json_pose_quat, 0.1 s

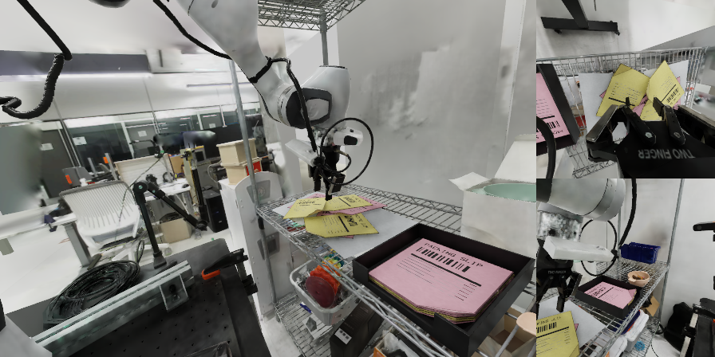R 651 212 132, 2 28 -96, 2 96 28, 56. Camera 308 -266 342, 32 92 -23, 92 -36 -16
{"arm": {"position": [0.651, 0.212, 0.132], "rotation": [0.011, 0.011, 0.990, 0.140], "gripper": 0.056}}

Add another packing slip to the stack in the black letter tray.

{"arm": {"position": [0.665, 0.247, 0.114], "rotation": [0.002, 0.003, 0.992, 0.129]}}
